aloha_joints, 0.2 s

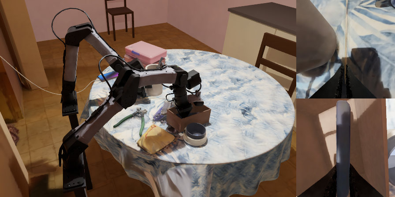R joints 14 146 135 -67 3 15, 527 -108 50, 21 0 -98, -4 -100 -1, 19. L joints -9 105 51 -5 -1 17, 404 167 15, 52 -7 -85, -39 -91 -16, 8. Camera 103 -906 770, 24 79 -57, 96 -29 0
[-0.154, 1.824, 0.898, -0.088, -0.020, 0.289, 0.08, 0.245, 2.543, 2.355, -1.168, 0.055, 0.268, 0.20]

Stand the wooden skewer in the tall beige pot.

[-0.152, 1.829, 0.901, -0.106, -0.014, 0.287, 0.00, 0.245, 2.543, 2.355, -1.168, 0.055, 0.268, 0.15]
